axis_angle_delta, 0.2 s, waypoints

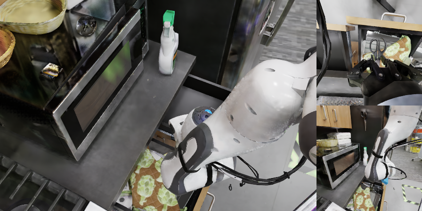R 422 137 -1, 13 6 -99, -50 87 -1, 35. Camera 144 437 964, 44 -34 -83, -61 -79 0

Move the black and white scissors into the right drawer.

position: -0.8 -0.3 0.1; rotation: 0.01 0.79 -0.62 1.8; gripper: 0.0
